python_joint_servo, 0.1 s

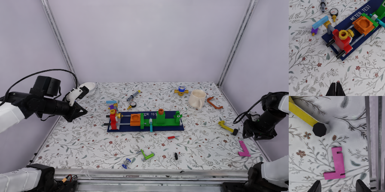R joints -24 79 49 -57 -2 -13, 211 -485 79, 8 0 -100, -19 -98 -2, 46. L joints -11 58 52 -46 19 22, 255 293 207, 52 -43 -74, -65 -76 0, 0. Camera -173 6 660, 77 2 -64, 1 -100 -2
right.servo_j([-0.422, 1.376, 0.863, -0.992, -0.037, -0.231])
right.gripper.move(0.046)
left.servo_j([-0.189, 1.008, 0.911, -0.807, 0.331, 0.383])
left.gripper.move(0.000)

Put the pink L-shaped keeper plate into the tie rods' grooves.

right.servo_j([-0.433, 1.424, 0.826, -0.977, 0.004, -0.253])
